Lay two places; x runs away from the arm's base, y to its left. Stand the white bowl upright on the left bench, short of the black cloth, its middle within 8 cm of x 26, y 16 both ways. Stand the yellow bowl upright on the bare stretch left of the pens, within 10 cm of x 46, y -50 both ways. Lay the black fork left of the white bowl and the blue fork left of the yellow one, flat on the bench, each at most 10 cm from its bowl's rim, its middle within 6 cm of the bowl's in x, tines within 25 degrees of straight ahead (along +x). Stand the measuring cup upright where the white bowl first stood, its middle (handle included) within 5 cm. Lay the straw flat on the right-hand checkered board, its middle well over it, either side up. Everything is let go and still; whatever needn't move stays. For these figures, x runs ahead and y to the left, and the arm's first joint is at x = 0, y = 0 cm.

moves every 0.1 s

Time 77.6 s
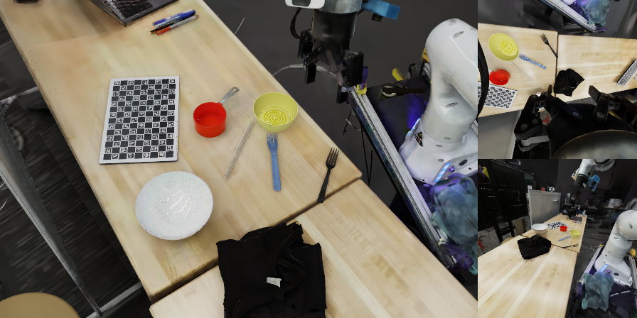C555 R544678408499595467555473421088e662613454

R503514501502497500460
R506527502503495499460
R512552505508486499460
R514571508513479499464
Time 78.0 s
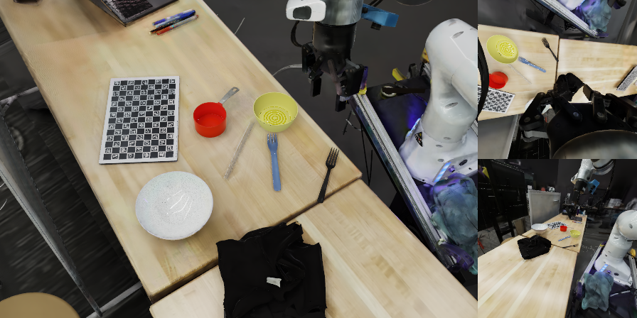C555 R546686408504596471560475424062e661612454

R517586509516473500474
R518593509518470500483
R519596509519469501493
R518596509519468503500
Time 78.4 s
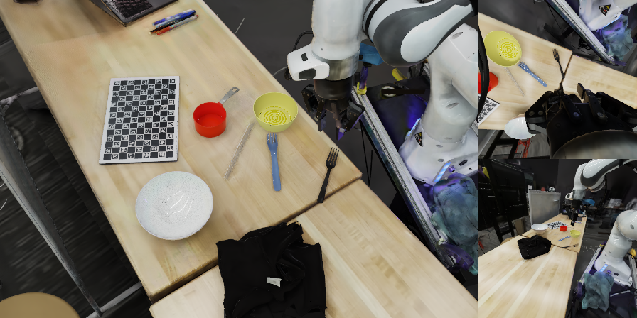C555 R553714411510599491579486440040e654609452

R517593508519468504500
R516590508518469505500
R511576506513476504500
R507563504508483502500
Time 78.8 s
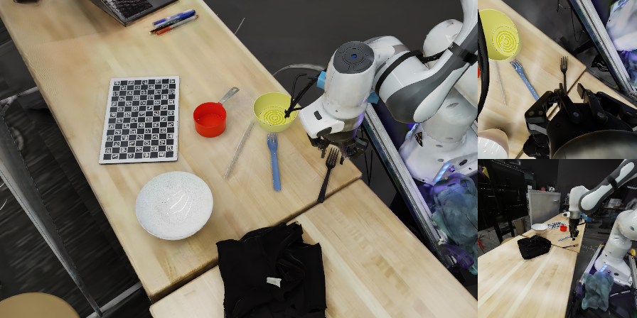C555 R558740413506599510592498462041e643604445

R501539503504490501500
R497520502502494501500
R494507502501496501500
R494500502501497502500
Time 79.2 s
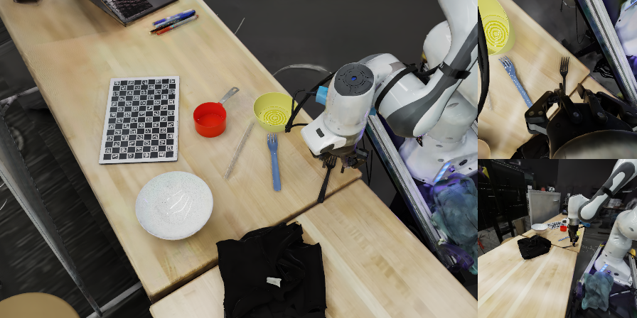C555 R560748413507599513594498467041e634602441

R493497502500498502500
R493497501500498502500
R494497502
R496498502
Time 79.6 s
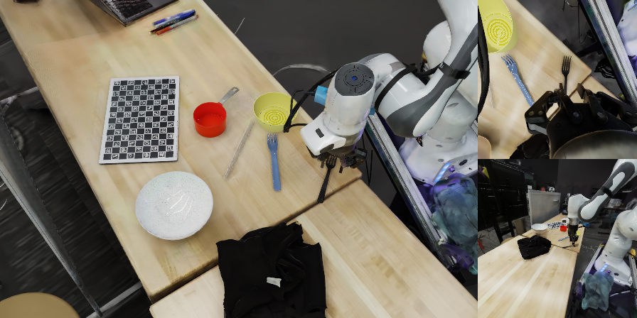C555 R559747413505599513595499468041e634602441

R498499502
R499500502
hold
hold
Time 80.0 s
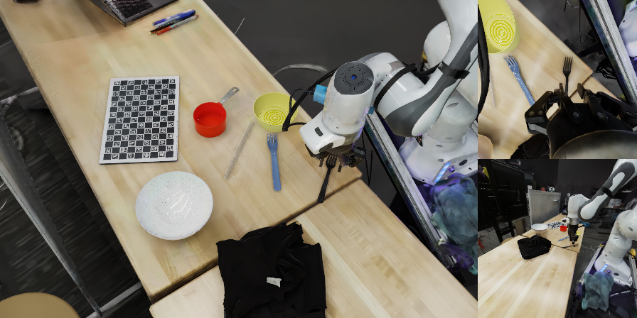C555 R558747414505599513595500468041e634602441

hold
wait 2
R500509499
R498518498500501500500
R499525498
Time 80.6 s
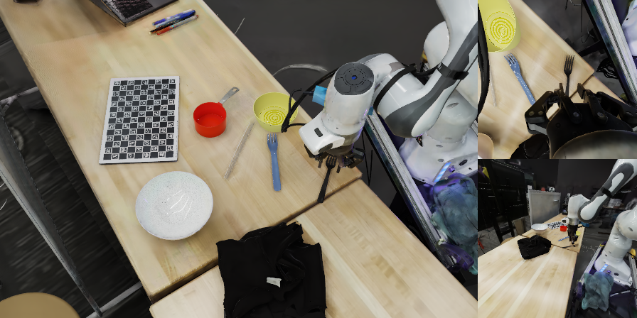C555 R557748413504599512595500469041e632602440

R500529499
R501526500502503499500
R502521500502503499500
R501514499502503499500
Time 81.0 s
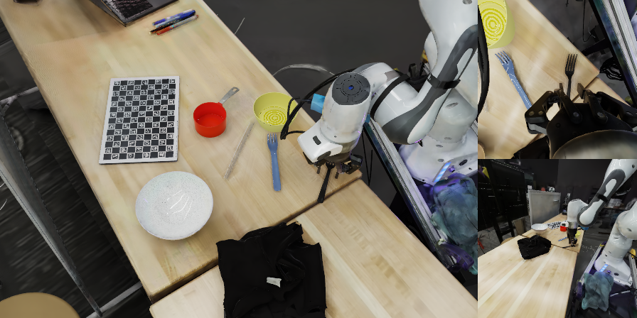C555 R557755413504599513595500470041e625601436

R500509499501503499500
R499505499501504500500
R498503499501504500500
R498503499501504500500
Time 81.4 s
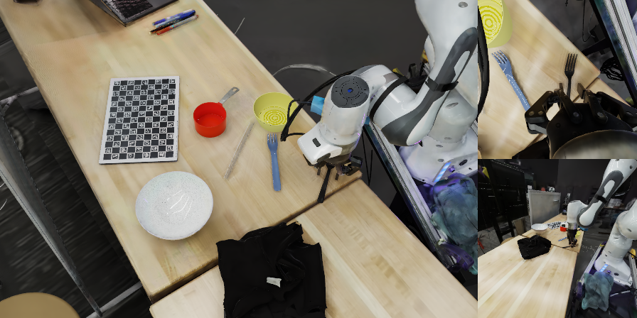C555 R558756413505599513595500469041e623601435

R498503499501503500500
R499503499501502500460
R500503499501502500460
R500502499500501500462
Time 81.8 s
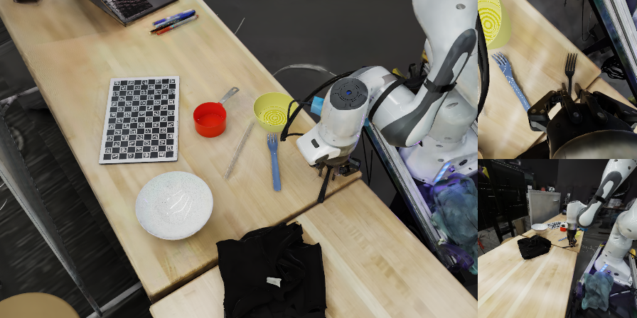C555 R557756413505599514594500467024e621601434

R500501500500500500472
R500493500500500500481
R500486500500500500491
R501474500500500500493
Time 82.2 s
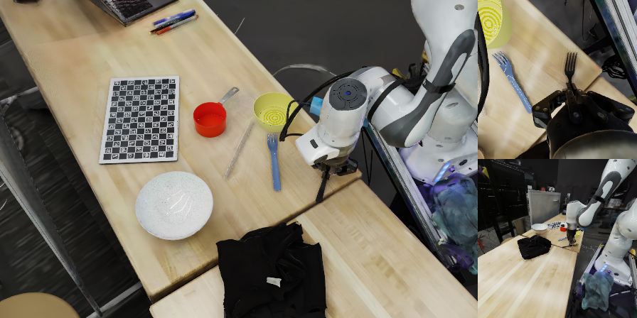C555 R556756413505599514594500467008e622601435

R503463501500500499493
R504458500499500499493
R507457498
R509468496498498499493
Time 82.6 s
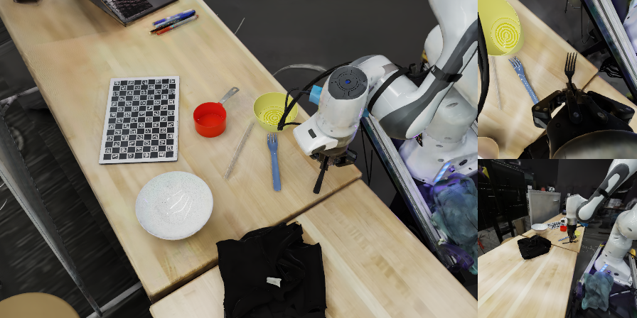C555 R554747414504599516594502465008e631602438

R511479495497497499493
R512489495497497498493
R513495495497497497493
R514497496497498496493
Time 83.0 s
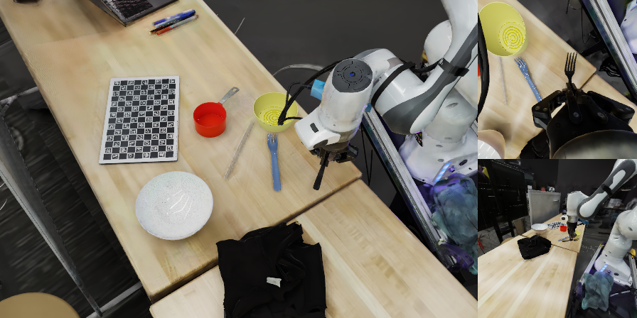C555 R554743414503599515594503465008e636602441

R513497496497498496493
R511497496498498497493
R507497498
R504498499
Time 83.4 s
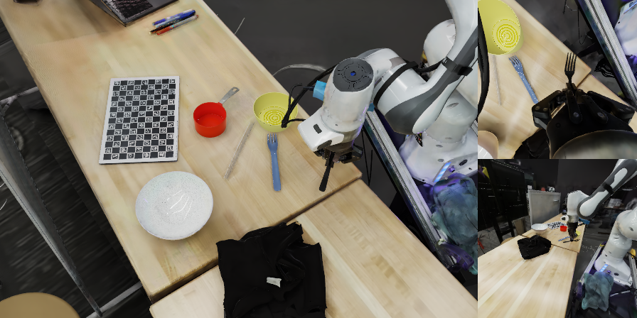C555 R557743413505599514594500467008e637603442

hold
hold
hold
hold
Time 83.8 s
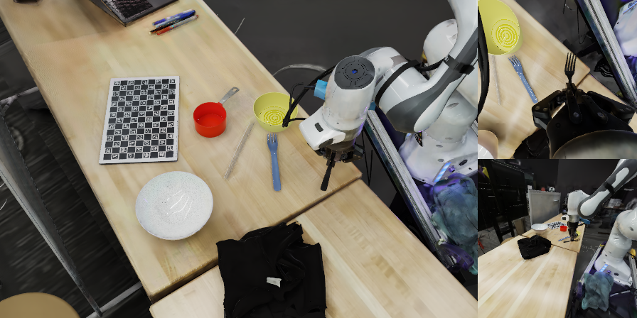C555 R558743413505599513594500467008e638603443

hold
hold
R504501488500492500493
R509501476500485500493
R516501461500468500493
